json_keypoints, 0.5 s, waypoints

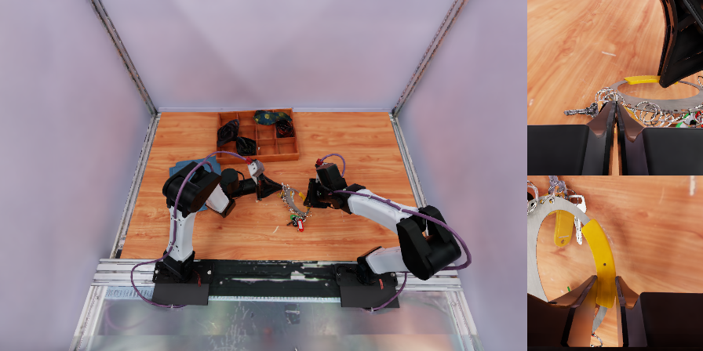R 250 -129 44, 46 35 -82, 11 -93 -34, 18. L 300 -17 73, 27 -96 -3, -93 -27 25, 4. Camera -167 19 944, 51 2 -86, 1 -100 -1
{"right": {"points": [195.2, -170.7, 142.1, 248.1, -111.0, 50.5, 252.3, -146.4, 37.7]}, "left": {"points": [267.3, 98.9, 76.6, 288.8, -19.7, 76.3, 310.7, -13.4, 70.3]}}

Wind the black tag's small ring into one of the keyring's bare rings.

{"right": {"points": [194.5, -173.2, 140.6, 248.1, -115.8, 49.4, 250.1, -134.0, 41.3]}, "left": {"points": [267.0, 99.2, 75.8, 292.3, -18.5, 72.0, 310.7, -12.6, 66.7]}}
